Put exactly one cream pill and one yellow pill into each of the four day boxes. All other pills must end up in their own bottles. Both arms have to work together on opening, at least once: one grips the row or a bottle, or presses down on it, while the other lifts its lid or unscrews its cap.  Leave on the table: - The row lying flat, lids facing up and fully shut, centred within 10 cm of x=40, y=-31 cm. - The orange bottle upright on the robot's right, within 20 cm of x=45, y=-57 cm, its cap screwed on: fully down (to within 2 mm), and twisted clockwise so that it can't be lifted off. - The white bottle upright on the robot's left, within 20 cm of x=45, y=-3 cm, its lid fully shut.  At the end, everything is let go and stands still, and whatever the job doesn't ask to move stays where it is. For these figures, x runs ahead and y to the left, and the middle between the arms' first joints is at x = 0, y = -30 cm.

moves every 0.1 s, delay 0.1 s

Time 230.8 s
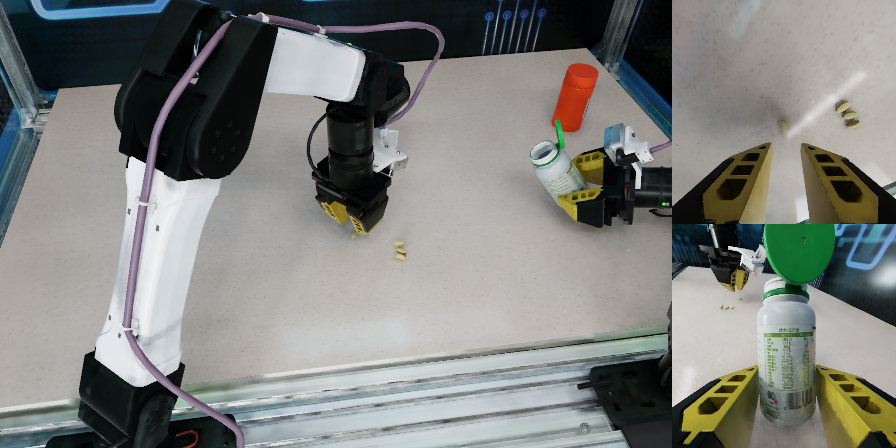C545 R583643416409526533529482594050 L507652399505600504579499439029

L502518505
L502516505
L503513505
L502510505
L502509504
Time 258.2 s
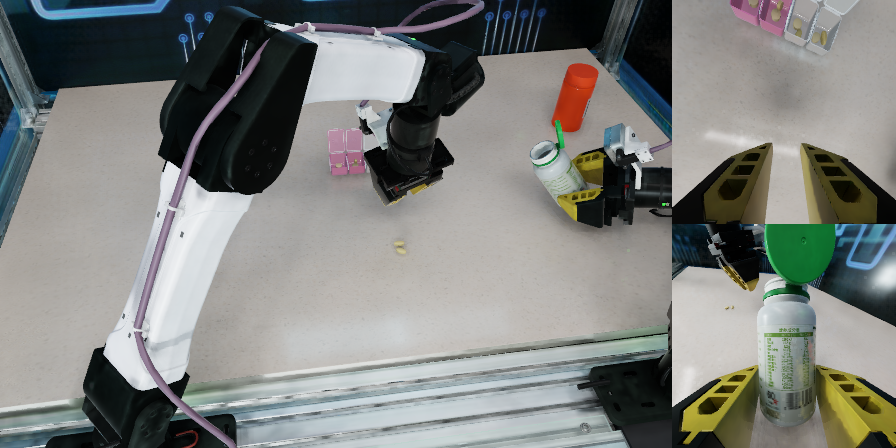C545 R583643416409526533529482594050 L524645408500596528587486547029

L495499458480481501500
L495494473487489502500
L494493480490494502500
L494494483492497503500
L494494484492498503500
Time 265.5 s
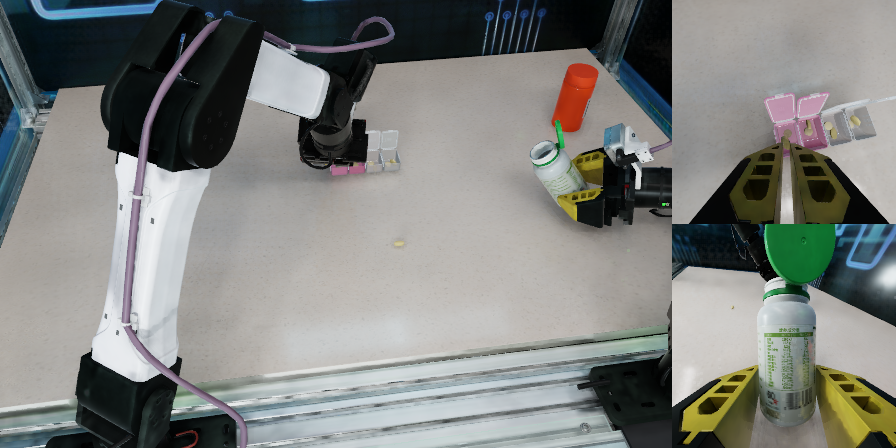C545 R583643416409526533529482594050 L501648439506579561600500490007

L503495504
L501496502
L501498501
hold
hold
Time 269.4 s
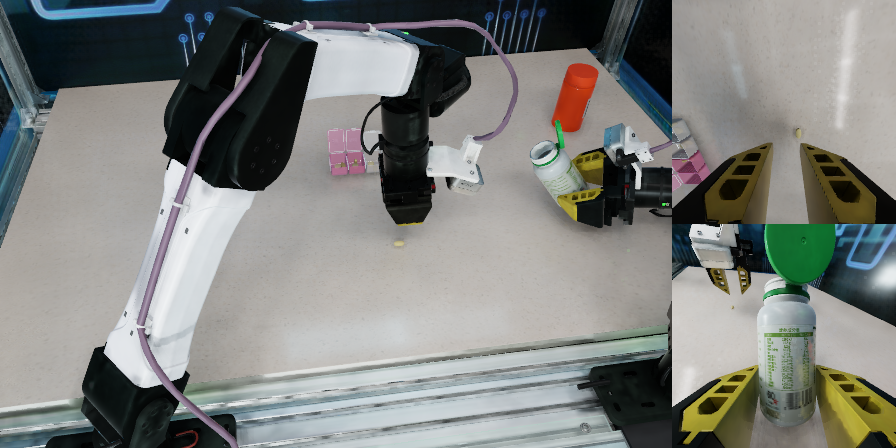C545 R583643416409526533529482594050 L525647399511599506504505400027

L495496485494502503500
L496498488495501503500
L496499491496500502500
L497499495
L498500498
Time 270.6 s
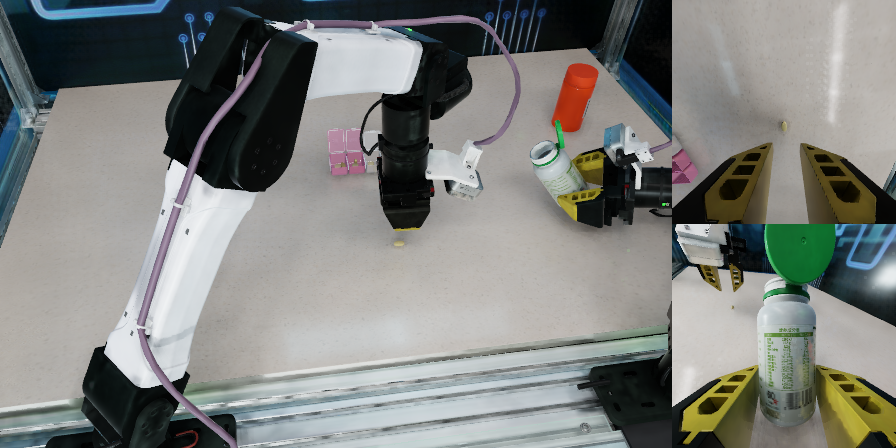C545 R583643416409526533529482594050 L524646395508600499504499400027

L497519502501489500500
L500519505503492499500
L501518507503495498500
L501519507503496499500
L501518506503496499500
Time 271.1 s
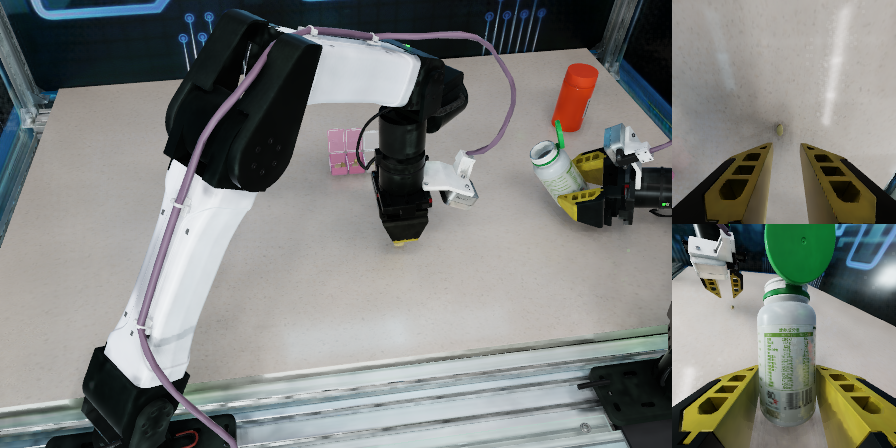C545 R583643416409526533529482594050 L523651394507600498512497401027

L500519506503496499500
L500518505502497500500
L500516505502497500500
L500513506502497500500
L500510505502497499500
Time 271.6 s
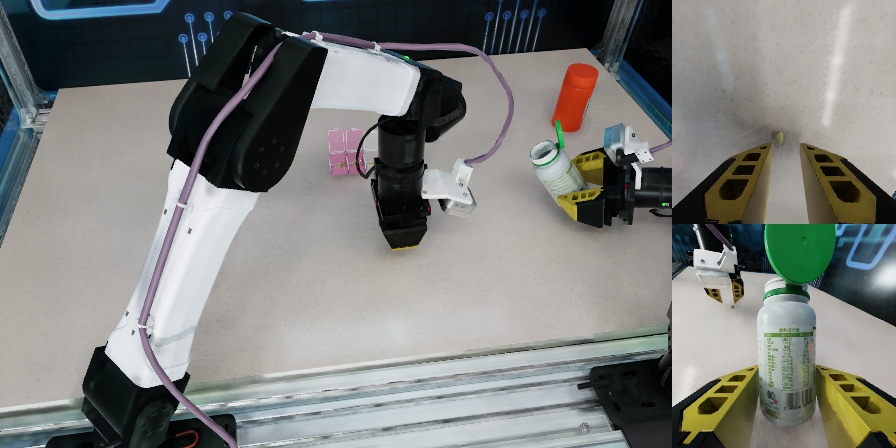C545 R583643416409526533529482594050 L523654394507600498513497401027

L499509505502497499500
L499509504502497500500
L499509504502497500500
L499507504
L499505504
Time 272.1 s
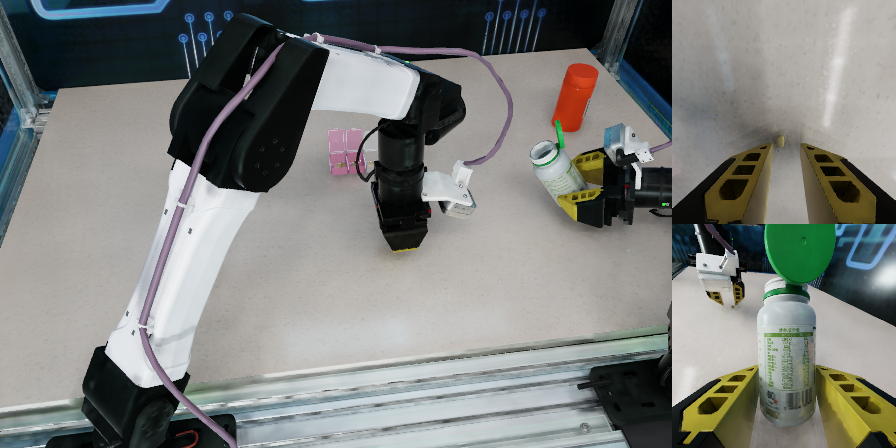C545 R583643416409526533529482594050 L523656394508600499514498401027

L499503503
L499501502
L498501501
L498501500
L498500500
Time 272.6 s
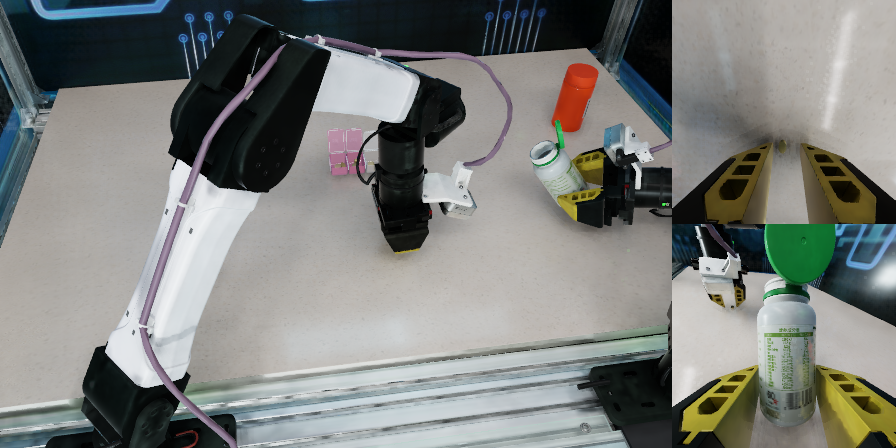C545 R583643416409526533529482594050 L524657395508600500515499401027

hold
hold
L499500500500501500473
L500500500500501500473
L500500500500501500490
L500500499500501500495
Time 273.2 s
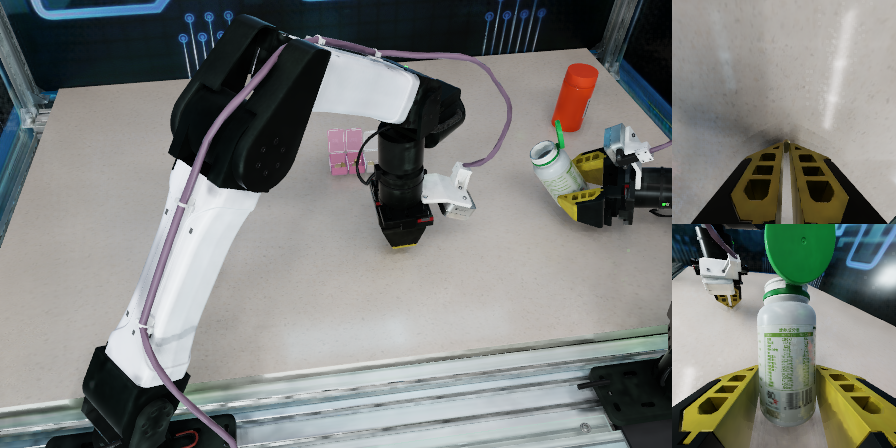C545 R583643416409526533529482594050 L523657395508600500515499401006

L500500500500501500495
L500500500500500500495
L500495500
L500490500
L500478500
L500466500
R497500500 L504454503501498497495
R493499500 L507445505503495495495
R485499501 L517438511505485489495
R477498502 L524432516507476483495
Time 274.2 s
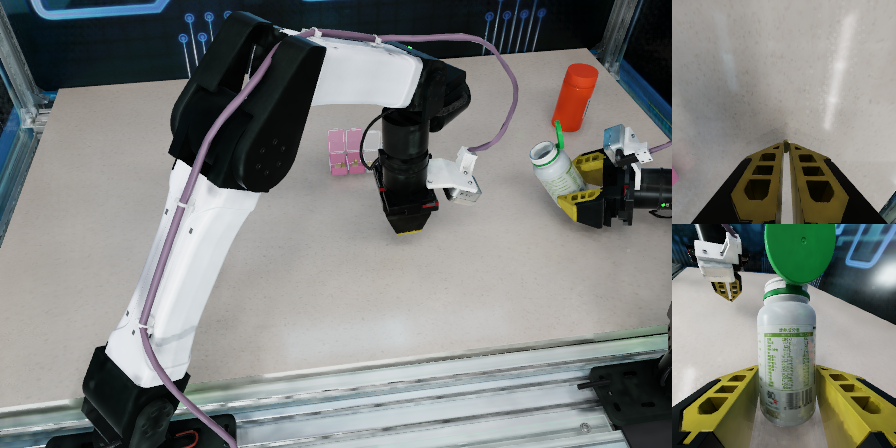C545 R582644415409526534530484594050 L525650397509600502517500401006

R470495505503500499490 L533424523509469477495
R470493511505501498490 L540419526510464472495
R473492514506502498490 L546425530510467472495
R475491517507503498490 L549432532509471474495
R482490518507504498490 L550450530507481479495
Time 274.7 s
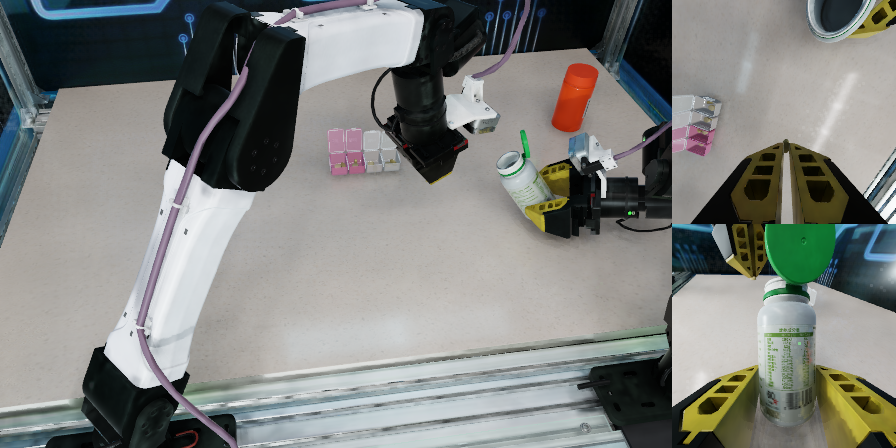C545 R570646412408526529527489596050 L534634406522596516548504412006

R487490516507505498490 L549474525503488486495
R495491514506505498490 L537502512499494494495
R498494511505504498490 L526513501496497498495
R500495509505503498490 L515508493496498499495
R500496507505502498490 L513497495499498497495
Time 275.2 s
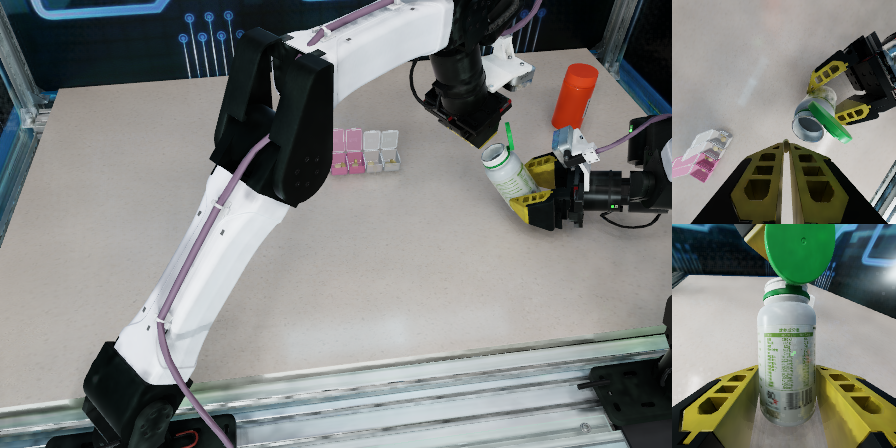C545 R565644415408525531529487595050 L551627417533590527561501421006

R499497506505502498490 L510489497501499496495
R499497506504502498490 L508487498501499496495
R499498504504501498490 L507487499501499496495
R500498503503501498490 L508487499501499496495
R500498502 L508487499501499496495
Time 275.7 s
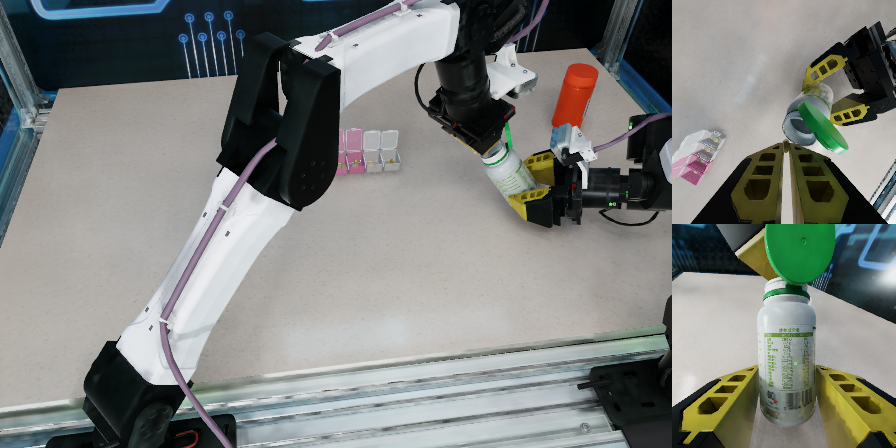C545 R565643416409525533530484594050 L551629416533591526562500421006

L508487499501500497495
R500498500 L506489498501500497495
R500498500 L504495498
R500498500 L500501497
L499501498
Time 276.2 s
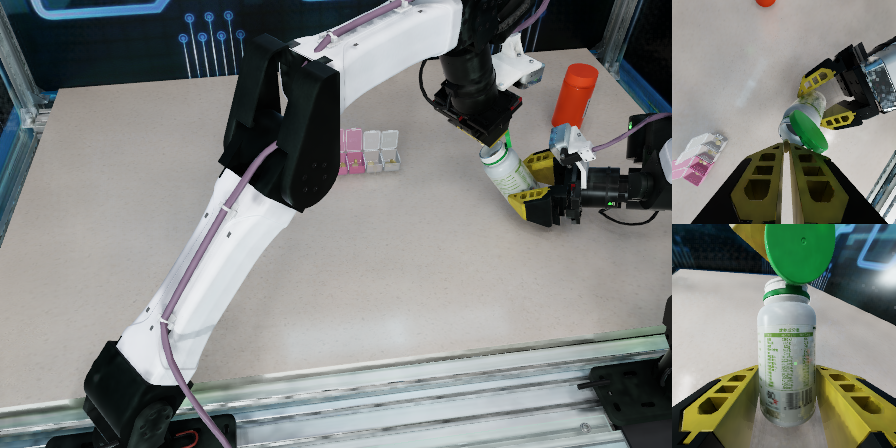C545 R565643417410526534530483594050 L554625417535589528562500422006

hold
hold
hold
hold
L500497500
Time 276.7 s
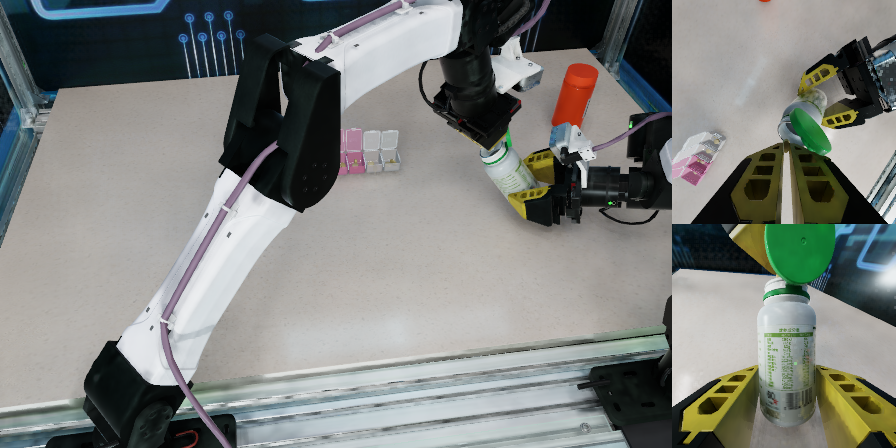C545 R565643417410526534530482594050 L553627416534590527563499422006

L501496500
L501495501
L501495501
L501495500
L501495501
L501495501
L501495501
L501495501
L501496501
L501496501
L503497501
L505500501
L505501501
L504505500
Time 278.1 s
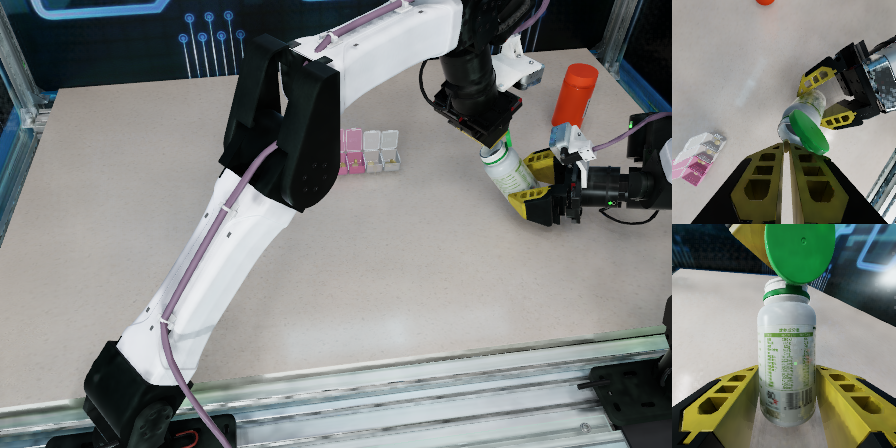C545 R565643417410526534530482594050 L554625416535589527562499422006

L504506500500500501514
L503508500499500501508
L503508500499500501505
L501511499
L501513499498500502500
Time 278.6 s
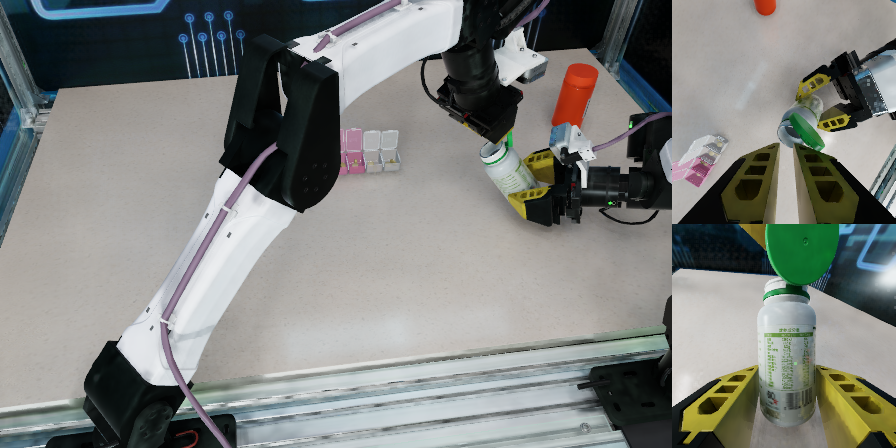C545 R565643417410526534530482594050 L555623417537588529562499422014

L501513499498500502500
L500513499498500502500
L496507499
L492499500
L478487499500502499500
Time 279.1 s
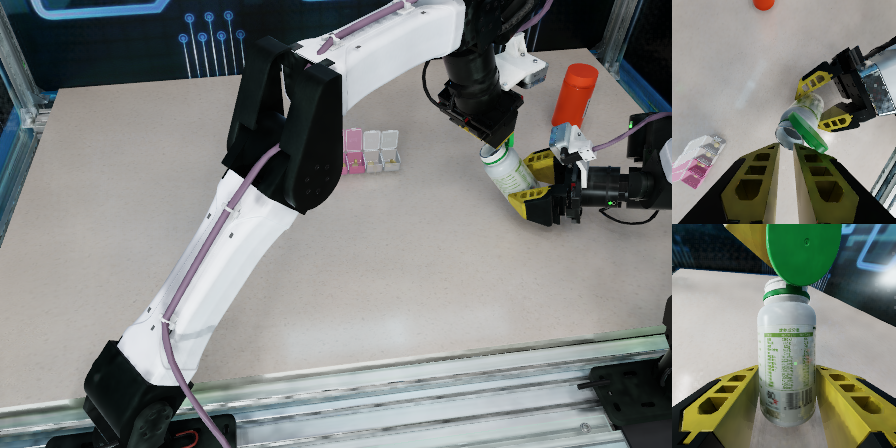C545 R565643417410526534530482594050 L555625416536589528562499422014

L464478498500504497500
L443471494503512489500
L431456499509518478500
R493499498499499501490 L423452498513524470500
R485498496498498502490 L429453499517530465500
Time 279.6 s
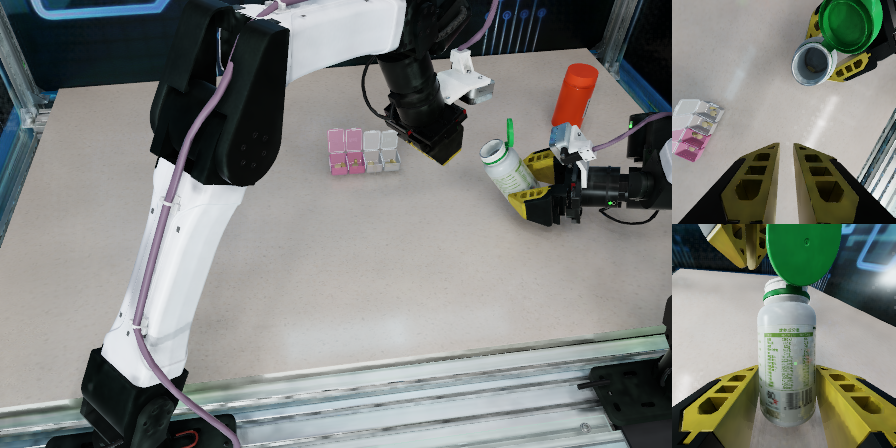C545 R565643417410526534530482594050 L533627409540590516557489418014

R467495493497495504490 L435462493518534464500
R454493493496495506490 L437470486517536465500
R445492494496495507490 L453475483515533471500
R443494496494496508490 L467476481514528476500
R444494499493498508490 L487480478510521484500
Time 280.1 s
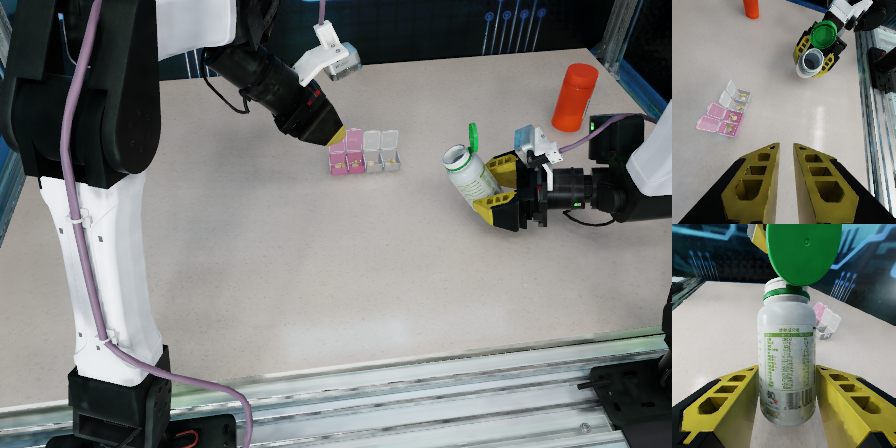C545 R548641410405522520518487597050 L502618410572568511529484405014

R444491501494499509490 L499485477505515489500
R444488505495500509490 L502489482503510493500
R443486508496500510490 L500491486501506494500
R456488510497502509490 L499492488500504495500
R467491511497504507490 L499493489500503496500
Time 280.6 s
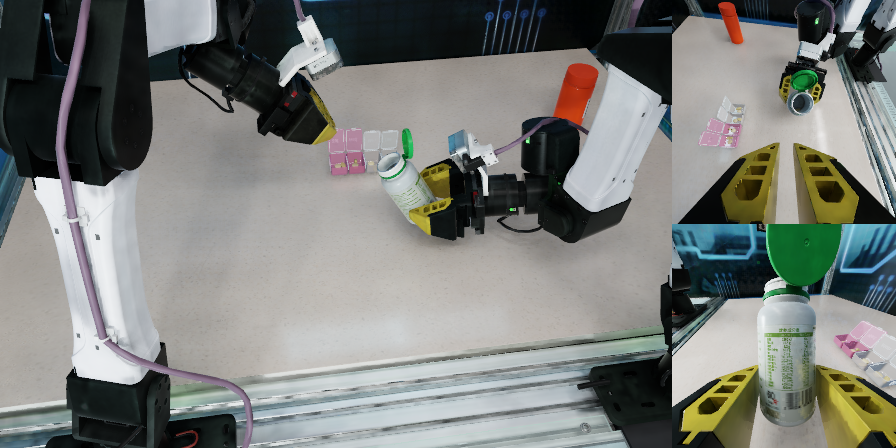C545 R524639404401515507506496600050 L501615407579561504514489401014

R484495513498506505490 L499494491500502497500
R492497514499506503490 L498496493
R497499514500505502490 L497496495
R497500513500505502490 L498496498
R497500513500505502490 L499498499
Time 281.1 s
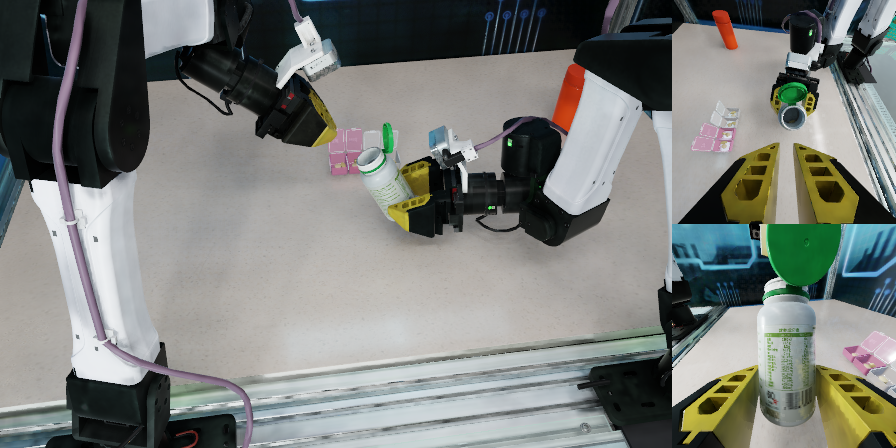C545 R518638404401512506506499600050 L501613404581558502510489401014

R498501513501505502490
R498501510501504501490
R499499506
R500498503
hold
